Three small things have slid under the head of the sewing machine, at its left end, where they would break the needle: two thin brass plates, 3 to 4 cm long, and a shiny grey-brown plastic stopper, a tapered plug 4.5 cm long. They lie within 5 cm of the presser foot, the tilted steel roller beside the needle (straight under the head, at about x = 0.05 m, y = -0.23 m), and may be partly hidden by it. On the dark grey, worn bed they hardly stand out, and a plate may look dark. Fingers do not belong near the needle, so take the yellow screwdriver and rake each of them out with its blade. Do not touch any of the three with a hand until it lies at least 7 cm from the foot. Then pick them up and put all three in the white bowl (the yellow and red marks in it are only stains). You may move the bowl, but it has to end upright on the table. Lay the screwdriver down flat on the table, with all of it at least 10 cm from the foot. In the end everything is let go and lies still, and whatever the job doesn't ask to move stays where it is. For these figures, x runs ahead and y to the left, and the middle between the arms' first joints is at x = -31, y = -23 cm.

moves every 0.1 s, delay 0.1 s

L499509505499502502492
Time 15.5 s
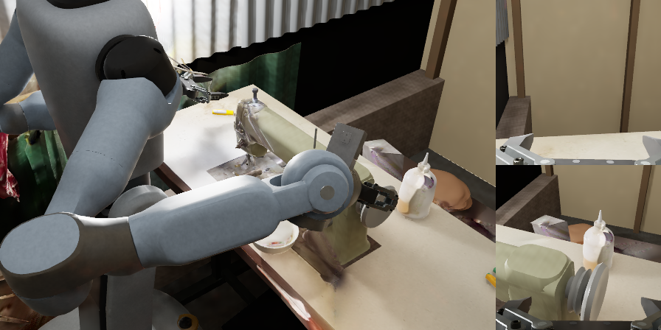C537 R559660445540560569586502448103e444629365 L486691596585525546548499412104e348673509

L497517510498503505492
L495530519497504508480e489501541
L495537522496506510484e490500549
L492542526497507512475
L493540525496506511483
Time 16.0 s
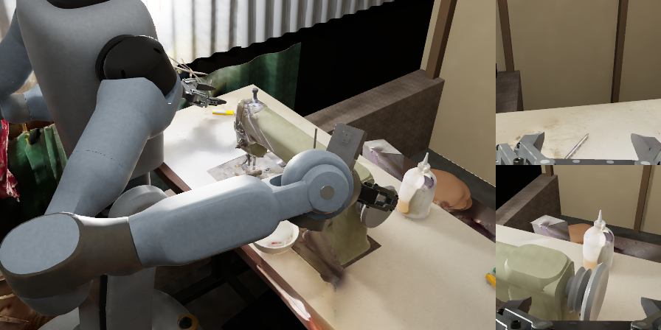C537 R559660445540560569586502448103e444629365 L484704602585537537540500409082e345673523

L494533521497504508482
L496524515498503506490
L497514507499502503494
L500500500500500500500
L500500500500500500500
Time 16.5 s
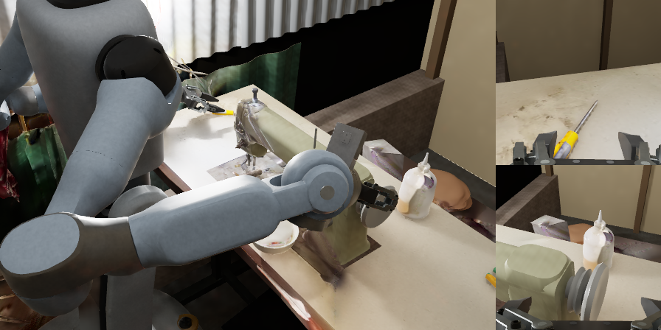C537 R559660445540560569586502448103e444629365 L484713607584546530534499406061e345674533

L497500502
L498499501
L500498499
hold
hold
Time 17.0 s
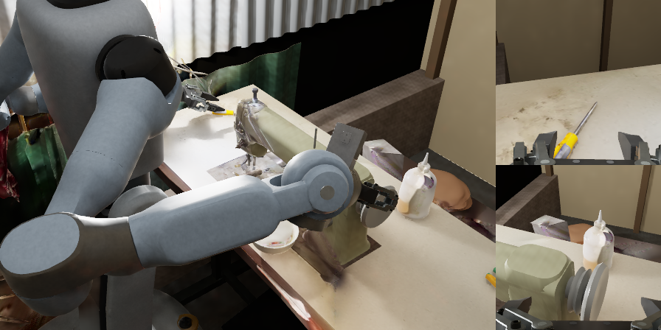C537 R559660445540560569586502448103e444629365 L484713607584546530534500406061e345674533

hold
hold
hold
hold
hold
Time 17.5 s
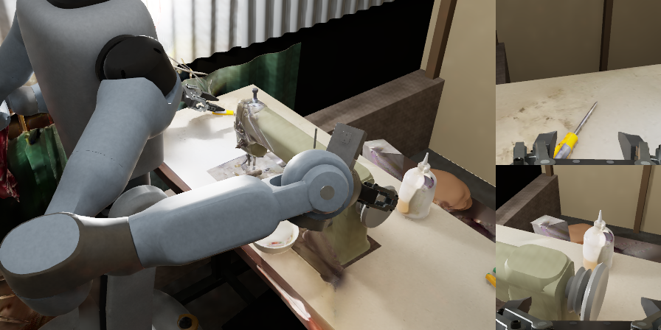C537 R559660445540560569586502448103e444629365 L484713607583546530534499406061e345674533

L501502502501498501505
L501504505502495502505
L502503503501496502500
L503502503501496502506
L503502505503495502505
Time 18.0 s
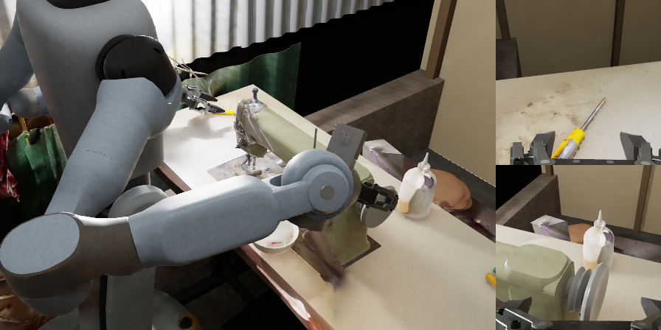C537 R559660445540560569586502448103e444629365 L483715610579549537541503409066e347676532

L503503503502496501500
L502504504502496502507e503502502
L502504506502495503506e504503503
L503504503501496502500
L504503503502495501506
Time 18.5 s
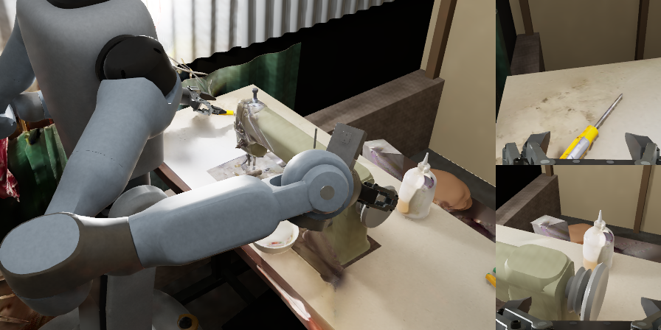C537 R559660445540560569586502448103e444629365 L484717612574550544547507412074e349678531

L503505504502494502505
L503504502501496502500e505503503
L503505502e500500509
L503507502
L503507502
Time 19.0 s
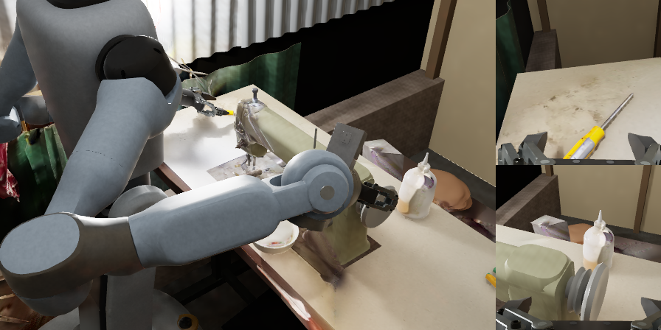C537 R559660445540560569586502448103e444629365 L485719613570551550553510416079e352679531

L504506503
L504506502
L504506501
L503505501e499499509
L503504501e498498510
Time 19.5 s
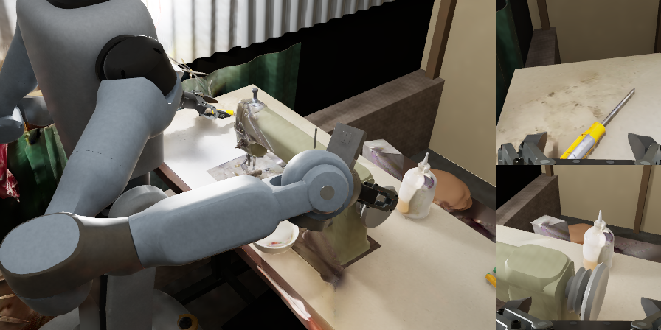C537 R559660445540560569586502448103e444629365 L486721614570551550553510416079e353680532

L502504502
L503504501
L503504501
L503504500
L503504501
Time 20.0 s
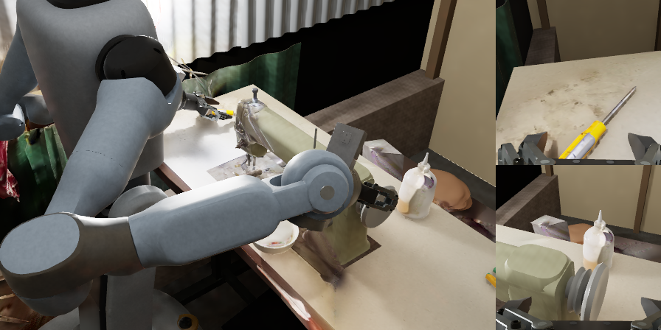C537 R559660445540560569586502448103e444629365 L487723615570551550553510416079e353680535

L503504501
L503504501e499499508
L502504501e498498509
L502503501
L503504501
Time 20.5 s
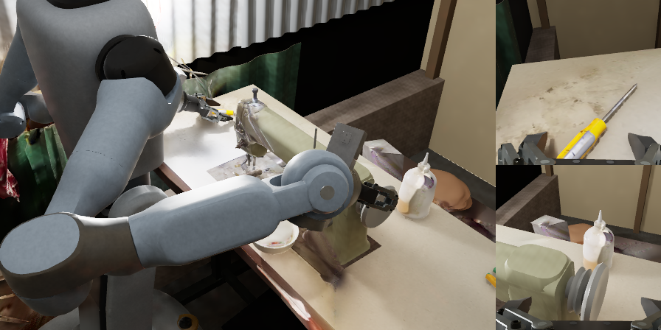C537 R559660445540560569586502448103e444629365 L487725616570551550553510416079e353680537

L503504501
L502504501
L502505500
L502506500
L501506500500500501471e498498508
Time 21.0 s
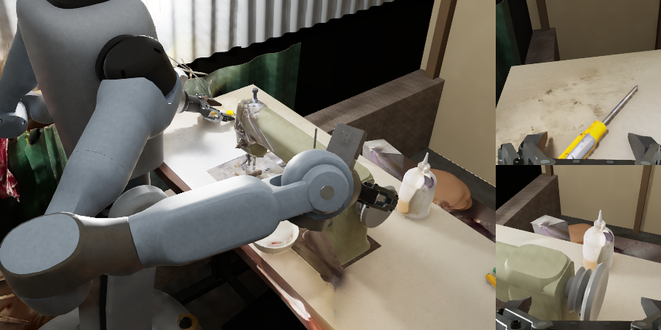C537 R559660445540560569586502448103e444629365 L489725616571550550553510416079e354680538

L499506499500500501471e497497508
L500500500500500500479
L500500500500500500494
hold
hold
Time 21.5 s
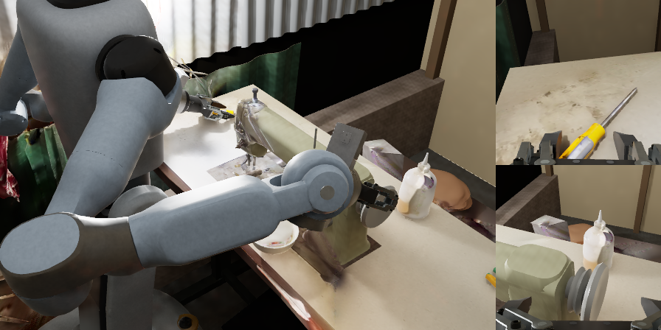C537 R559660445540560569586502448103e444629365 L489725616571550550553510416051e354680539

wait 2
L500500500500500500460
L500500500500500500460
L500500500500500500460
L500500500500500500479
L500500500500500500484e498498504
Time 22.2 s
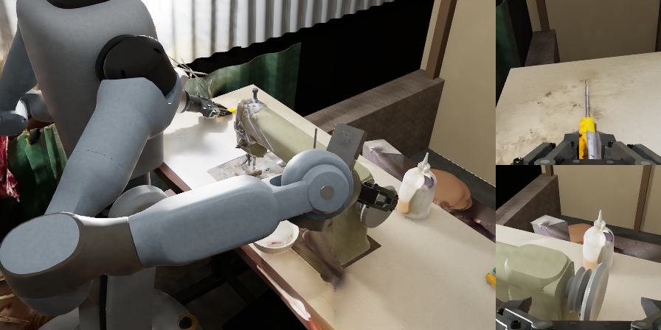C537 R559660445540560569586502448103e444629365 L489725617571550550553510416017e354680540

L500500500500500500484
L500500499500500500484
hold
hold
L503490494
L506480488
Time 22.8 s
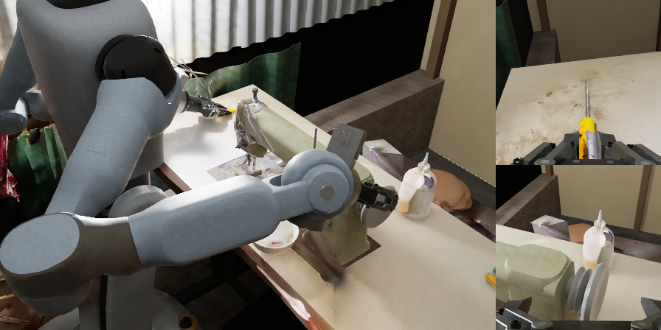C537 R559660445540560569586502448103e444629365 L489724616570551551553511416017e354680539

L509478474499499498490
L510483463498497498490
L510493453497497498490
L510494451497496497490e502502478
L508499457497496498490e500500484
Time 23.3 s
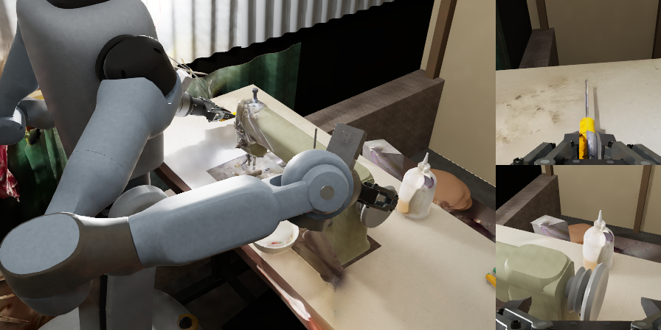C537 R559660445540560569586502448103e444629365 L493719600568551552557507418017e355681531

L508500463498498498490
L505504478
L503509488
L501512497e499500511
L502514497e499500515
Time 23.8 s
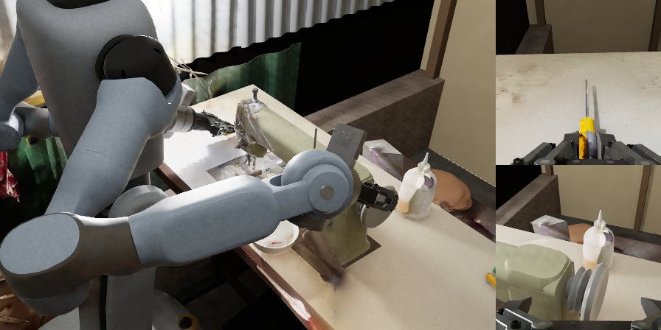C537 R559660445540560569586502448103e444629365 L496722586568551553560504420017e356681525

L502508501501500500526
L501502501500499499526
L500500501500499499522
L500500501500500500507
hold
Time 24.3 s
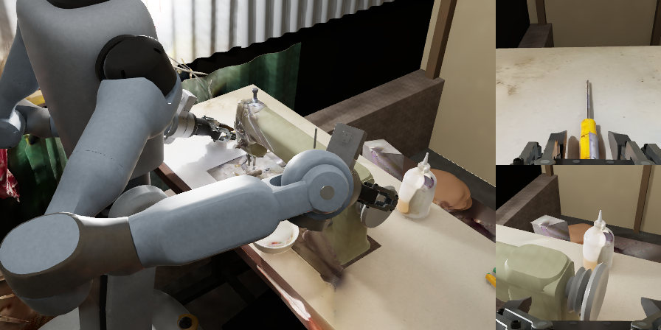C537 R559660445540560569586502448103e444628365 L496724586568550553560503420041e356682528

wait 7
R490501509500496500493 L501489501
R481503517500491499493 L501478501
R466506529500485499480e498476494 L502466509501499498500
R457508536500481500483e501471493 L501464514502499497500e498499515
R450510542499478500473 L499466530504498493500e493495523
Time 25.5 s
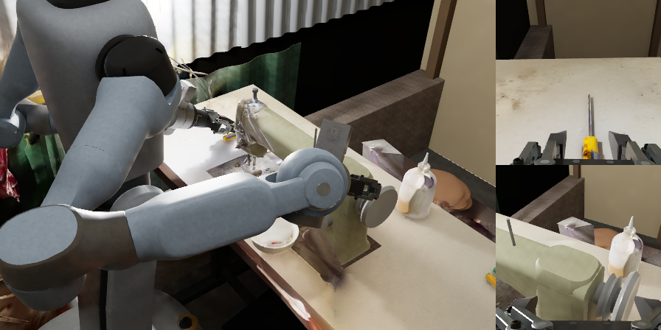C537 R550661454530559575593500462089e444624364 L496717588568550554560503420042e356681530

R449509544500477499481 L497468542506498491500
R449510546500477499472 L495472549506497491500
R450512545500477500481 L495473550506497490500
R450514546500479500481 L494475550507498490500
R452517546499482500490 L494476549506498491500
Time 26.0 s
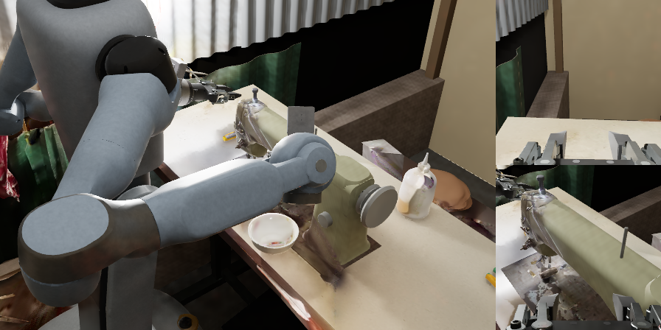C537 R522667478497559581600499505049e456619361 L494699612573531561564501423042e352679540

R454519548499485500494 L495482539505498493500
R456520549500487500500 L496485530504498495500
R457523548500488500500 L498495515
R458524547499488500500 L499498506
R458524547499488500500
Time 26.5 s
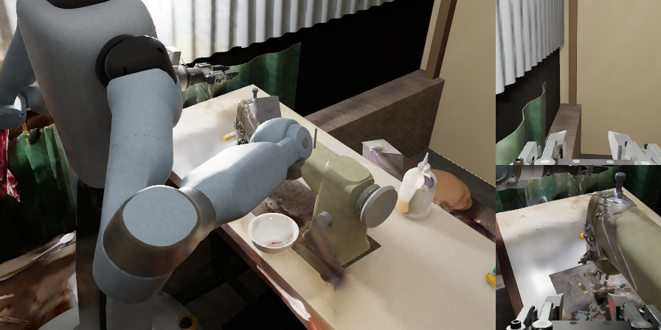C537 R503677500482560577597498525043e480614364 L492693625573522564566500425042e352678544

R457523547499488500500
R457519548498488501500
R458517548497489500500
R461514548493497498500
R461509549490505497500
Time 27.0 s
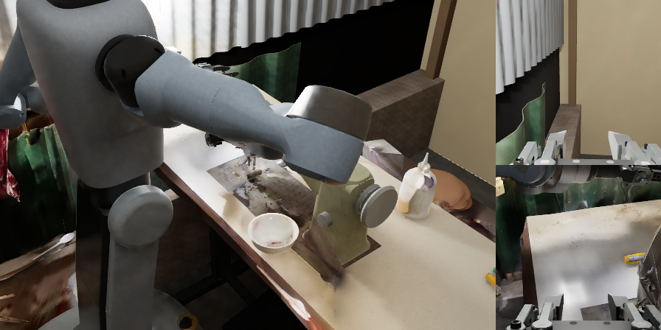C537 R483688529472565571593499538043e534597404 L492693625573522564566500425042e352678544

R456499551491506497500
R455493552491505498500
R462495556490507497500
R470498561490509496500
R485506553494514498500
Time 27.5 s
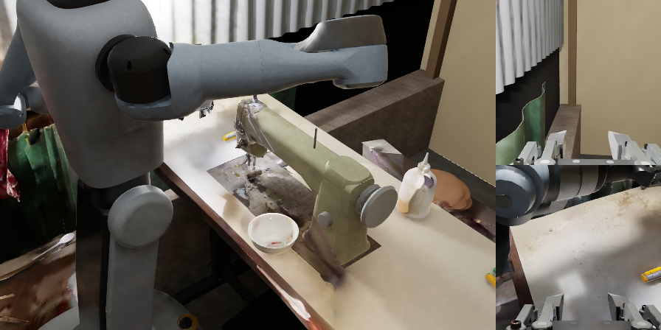C537 R465688552485578560597500525043e549599458 L492693625573522564566500425042e352678544

R500512544498518500500
R510521529500521502500
R514521523503523502500
R520528515503523503500
R523531512503522503500
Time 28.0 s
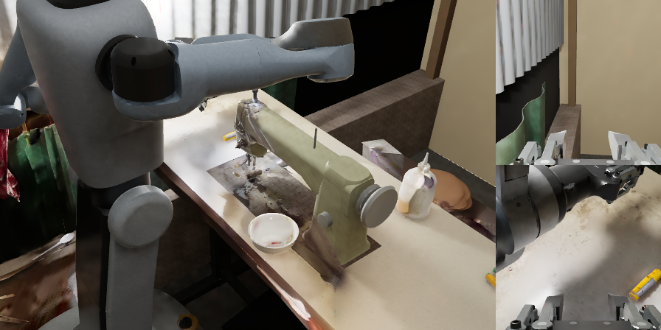C537 R468697571507578562599503485043e541613485 L492693625573522564566500425042e352678544

R529534510502523503500
R528534510502523503500e488515517
R529533509502523502500e487507521
R530530511503521501500
R524526508502517501500
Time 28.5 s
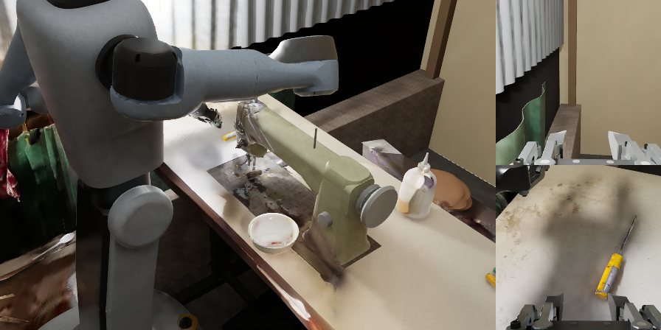C537 R483712577528576559584510447043e536623491 L492693625573522564566500425042e352678544

R518521504501513501500e491503514
R508510503501506500500e494494512
R505501503
hold
hold
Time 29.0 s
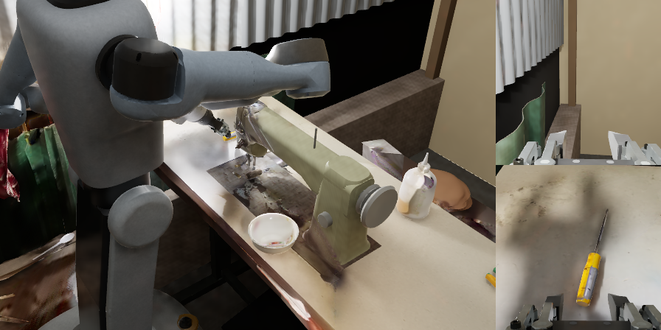C537 R487718578534575556578511438043e533626494 L492693625573522564566500425042e352678544

hold
R501501501
R502503502
R502504503
R502504503e498493506
R501505502e498493506
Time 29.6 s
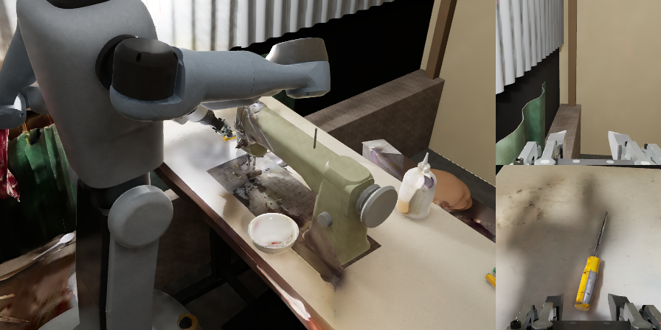C537 R487719579534575556578511438043e533626495 L492693625573522564566500425042e352678544

R503503503
R502504502
R501505502
R501505502
R501506501
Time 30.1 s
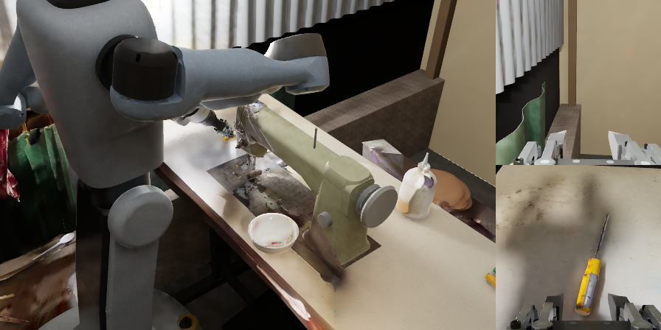C537 R489720581535575557578511438043e533625496 L492693625573522564566500425042e352678544

R501506501
R501506501
R501505502
R501506501499501501500
R500506501
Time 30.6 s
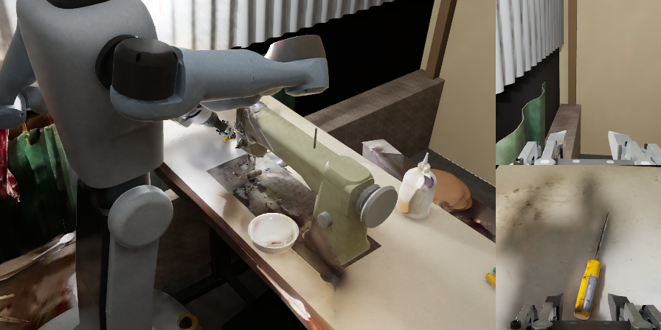C537 R490722582535575556578510438043e532625496 L492693625573522564566500425042e352678544

R500505502e498499503
R500504502e499498503
R502503502
R502504502
R501504502
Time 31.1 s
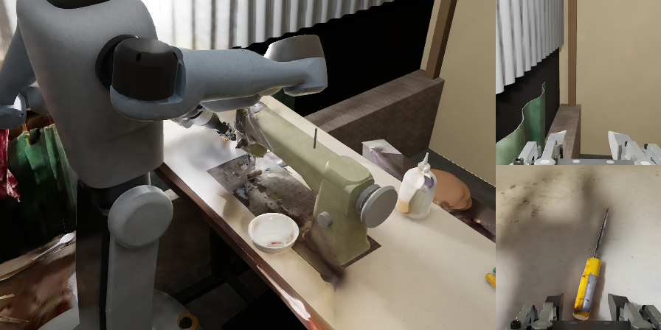C537 R491724583535575556577511437043e532626497 L492693625573522564566500425042e352678544

R500505501
R500505501
R500506500
R500505501
R500500500
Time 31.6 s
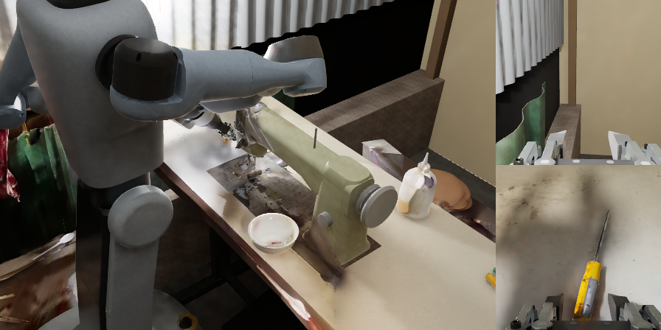C537 R492725584535575556577511438043e532626497 L492693625573522564566500425042e352678544

R500500500
hold
hold
R500501499500500500488
R500502499500500500488
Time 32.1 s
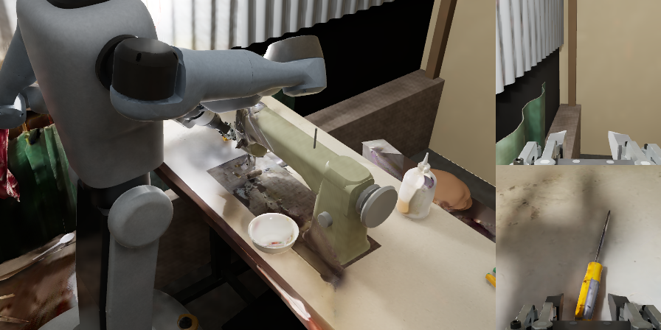C537 R491725584535575556577510438041e532626497 L492693625573522564566500425042e352678544

R499502500501500500461
R500502500501500500467
R500502499500500500480
R500502499500500500484
R500502499500500500484
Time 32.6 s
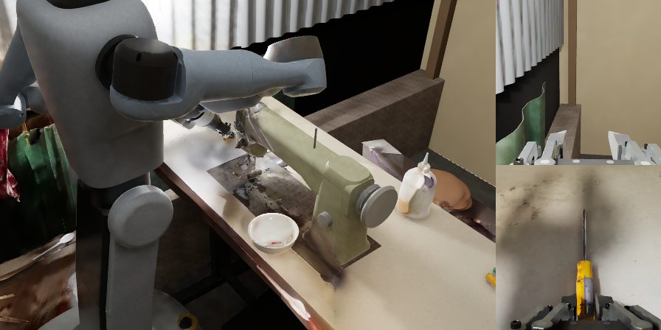C537 R491725585535575556577511438018e532626497 L492693625573522564566500425042e352678544

R500502499500500500484
hold
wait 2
R495495494496496500490
R490490489493492500490
R482480482490487501490
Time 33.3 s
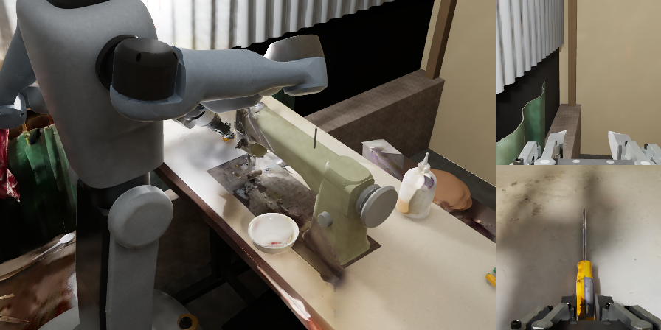C537 R490725581532578554581507441017e533623496 L492693625573522564566500425042e352678544

R477472480489483502490
R475473474490480501490
R474479467492478500490
R475484461491477500490e514481478
R478486460491476500490e514484475
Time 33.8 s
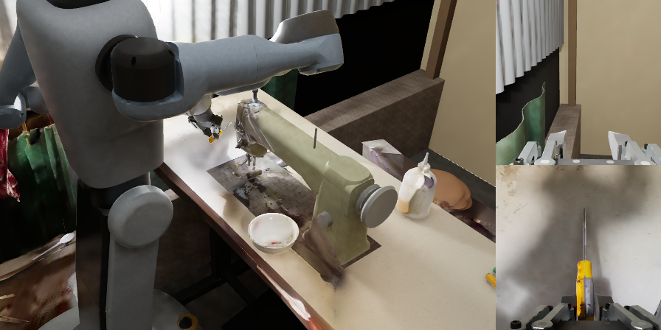C537 R478716564514589544596498473017e539610490 L492693625573522564566500425042e352678544

R483487460495480501490
R490489457497483500490
R499496446499487500490
R506497442502490500490e518494445
R511500443501495500490e515497439
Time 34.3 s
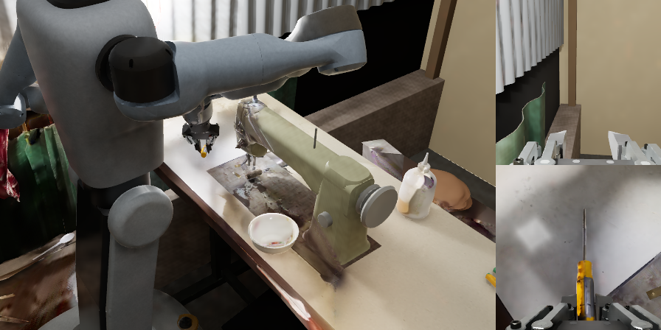C537 R477714540502591542600497501017e546603472 L492693625573522564566500425042e352678544

R513500449501498501490
R513501457502504501490
R514501462502509500490
R513501466503510500490
R515501468502511500490
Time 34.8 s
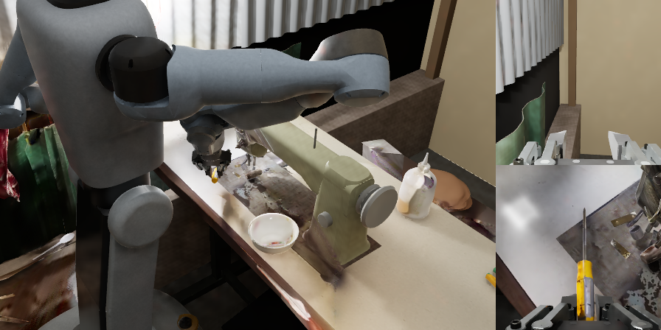C537 R485715520505589545600498494017e550603448 L492693625573522564566500425042e352678544

R514501473501509500490
R512500479502507500490
R507499489502504500490e496502477
R501498498e498502491
R498497503
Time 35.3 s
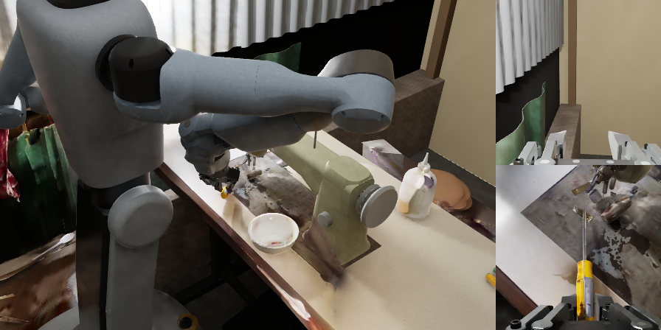C537 R491716509511588546598498481017e549604432 L492693625573522564566500425042e352678544

R499497504
R500497504
R500497504
R500497503
R500498502
hold
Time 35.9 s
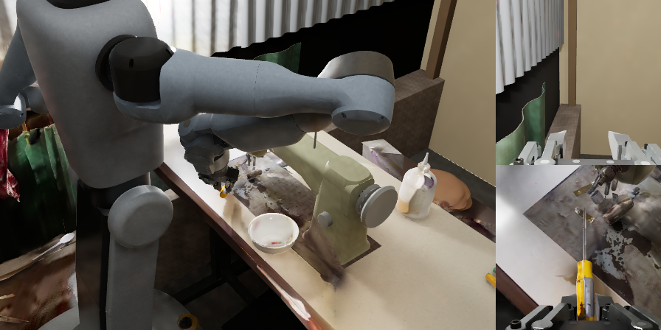C537 R491716509510588546598498482017e549603431 L492693625574522564566500425042e352678544

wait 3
R505501500500495499490
R510502500500490499490
R523506498500485498490
R529507499500481496490
R535507500500480495490
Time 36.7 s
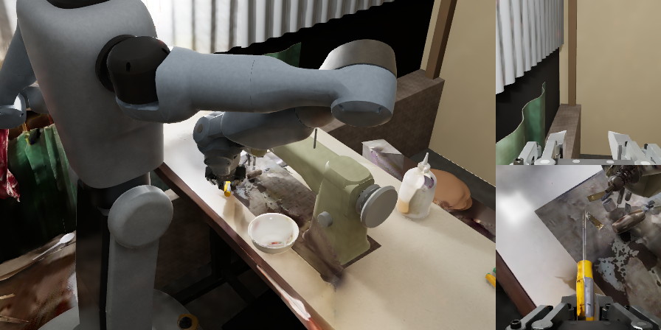C537 R494716511501587549600497502017e548596426 L492693625574522564566500425042e352678544

R533506503500479496490e493477489
R530506503500484496490
R525505503500488497490
R513506503499494499490
R509506504498499498490
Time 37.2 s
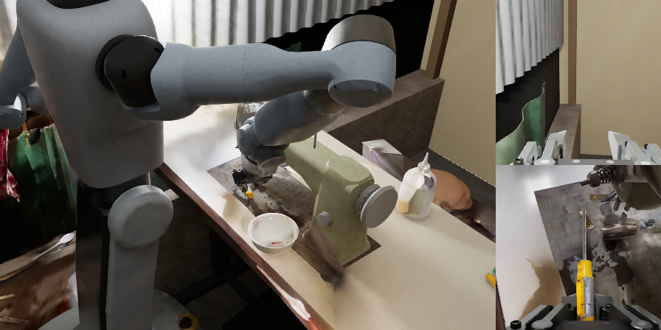C537 R505718513490587548594492533017e545587423 L492693625574522564566500425042e352678544

R499505501497500499490
R495504497497501500490
R492504495498501501490
R488504493498501502490
R486506492500501503490
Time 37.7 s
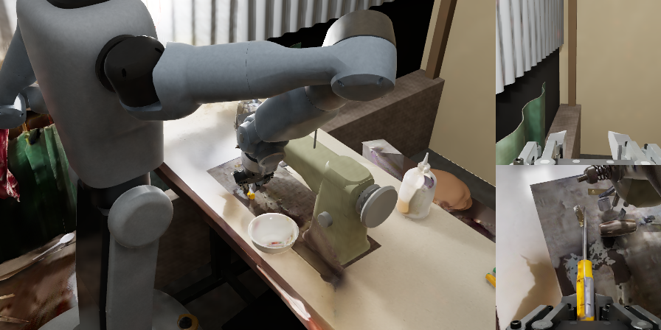C537 R504720512491589545594493533017e546588427 L492693625574522564566500425042e352678544

R484508492501501504490
R481508490500503504490
R476507490499505504490
R471504491498506503490
R471502493497506502490e504520503
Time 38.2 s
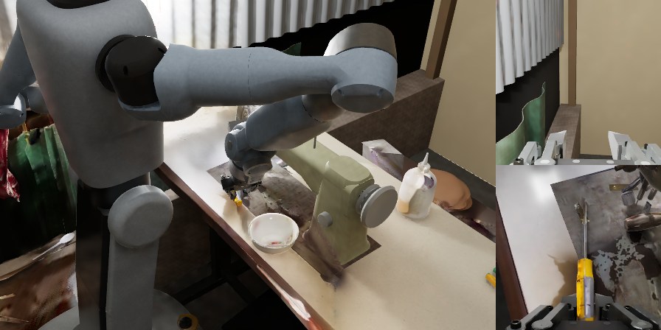C537 R495723509491588546596496526017e547593427 L492693625574522564566500425042e352678544

R471501494497504501490e504521507
R472501495497504501490
R474501495497502501490
R477501495497500501490
R483501497
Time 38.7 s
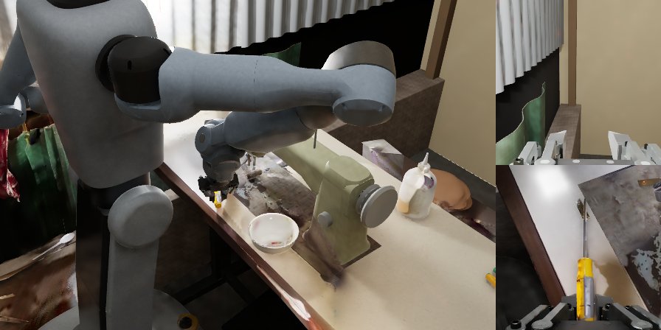C537 R484723508493590543598498522017e549601432 L492693625574522564566500425042e352678544

R487501497498500501490
R493497497498500500490
R496493498497500500490
R499492500498505501490
R502492503500509501490
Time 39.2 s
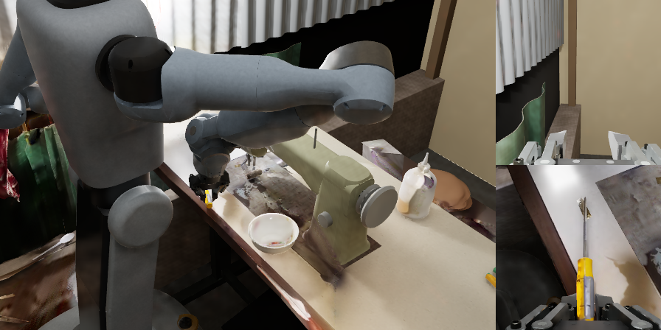C537 R480721507493592539598499521017e550603435 L492693625574522564566500425042e352678544

R502497503500515503490
R501500504500521505490
R501501506500523506490
R500501508501523506490
R501500511501523505490
